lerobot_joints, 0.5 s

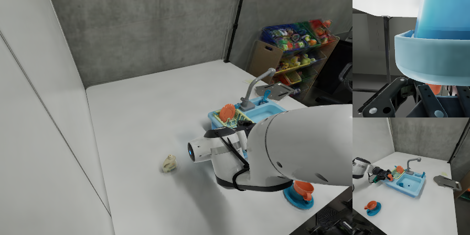R joints 54 76 -37 -87 -31 98 141, 553 -23 149, -7 -100 -6, 100 -7 -1, 36. Camera 285 537 640, 66 -36 -66, -47 -88 2
{"j1.pos": 54.4, "j2.pos": 75.9, "j3.pos": -36.6, "j4.pos": -87.1, "j5.pos": -31.1, "j6.pos": 98.4, "j7.pos": 140.5, "grip.pos": 41}

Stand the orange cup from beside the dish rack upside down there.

{"j1.pos": 53.6, "j2.pos": 78.4, "j3.pos": -36.3, "j4.pos": -83.8, "j5.pos": -29.8, "j6.pos": 97.7, "j7.pos": 140.5, "grip.pos": 0}
